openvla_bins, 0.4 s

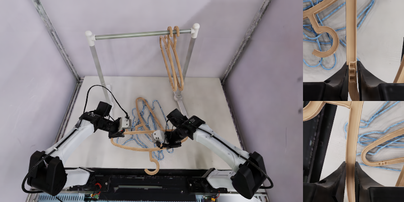R 80 234 821, -56 60 57, -28 -79 55, 12. L -154 181 872, 69 38 62, 6 82 -57, 12. Camera 958, 1 -57 -82

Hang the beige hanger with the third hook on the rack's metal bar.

128 128 128 128 128 128 110 128 128 127 128 128 129 0
